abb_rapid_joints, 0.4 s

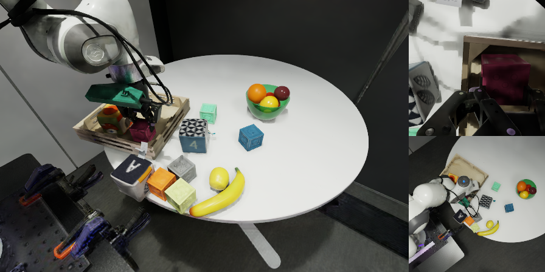R joints 5 17 -1 -144 1 160 -18, 460 34 73, -1 1 -100, -38 93 2, 48. Camera 207 -415 478, 56 46 -69, 61 -79 -3
MoveAbsJ [5.0,17.3,-0.9,-143.5,1.4,160.0,-18.4], vmax, fine, tool0;
g_MoveTo 48.2;

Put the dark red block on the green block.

MoveAbsJ [3.9,10.6,-1.7,-139.4,0.2,150.0,-19.5], vmax, fine, tool0;
g_MoveTo 8.4;
